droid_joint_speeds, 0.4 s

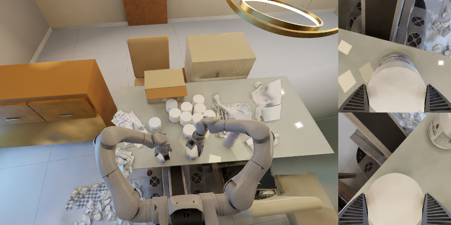R joints 38 -41 -143 -114 30 -7 52, 412 -136 84, -10 12 -99, 75 66 1, 111. L joints -39 27 139 -127 -7 13 -48, 413 90 78, 17 4 -99, -25 97 0, 112. Camera -80 48 1338, 56 -2 -83, -7 -100 -2

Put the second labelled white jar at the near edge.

[-0.01, 0.00, 0.01, 0.00, 0.00, 0.00, 0.00, 0.42, 0.00, 0.00, 0.00, 0.00, 0.00, 0.00, 0.00, 0.41]
